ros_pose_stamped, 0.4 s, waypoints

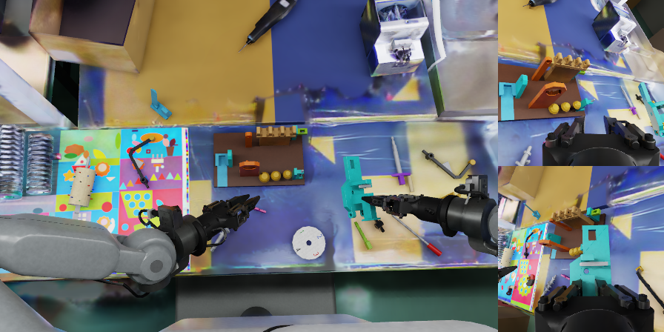R 309 -246 199, 31 63 -71, 16 -77 -62, 20. L 318 12 196, 49 -64 -59, -27 -76 60, 30. Camera 136 23 1135, 26 -1 -96, -3 -100 0
right_pose: {position: {x: 0.3093, y: -0.2460, z: 0.1994}, orientation: {x: -0.924, y: -0.022, z: -0.174, w: 0.339}}
right_gripper: {position: 0.0200}
left_pose: {position: {x: 0.3181, y: 0.0124, z: 0.1963}, orientation: {x: 0.891, y: -0.036, z: 0.291, w: 0.348}}
left_gripper: {position: 0.0304}

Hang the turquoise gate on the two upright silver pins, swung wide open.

right_pose: {position: {x: 0.3147, y: -0.1921, z: 0.1952}, orientation: {x: -0.913, y: 0.048, z: -0.172, w: 0.366}}
right_gripper: {position: 0.0000}
left_pose: {position: {x: 0.3180, y: 0.0123, z: 0.1963}, orientation: {x: 0.891, y: -0.037, z: 0.291, w: 0.348}}
left_gripper: {position: 0.0296}
